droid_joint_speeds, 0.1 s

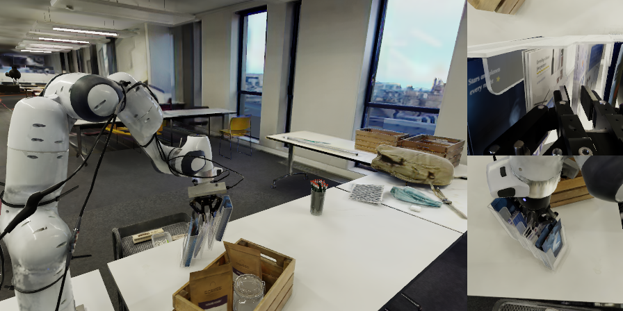R joints 11 10 6 -128 -8 144 -41, 545 151 176, 11 -4 -99, -89 43 -12, 21. Camera 31 -725 715, 56 78 -26, 82 -58 3

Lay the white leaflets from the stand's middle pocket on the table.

[-0.07, 0.08, 0.05, 0.16, 0.42, -0.31, -0.32, 0.75]
